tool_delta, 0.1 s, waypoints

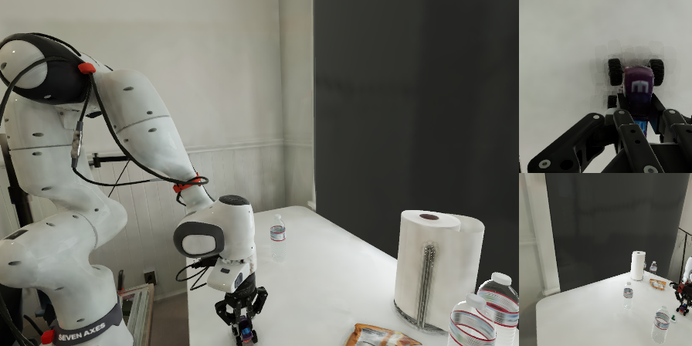R -67 490 455, 0 100 0, 92 0 38, 24. Camera 533, -1 19 98, 100 5 0

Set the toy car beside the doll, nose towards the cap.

R495502502500500500520
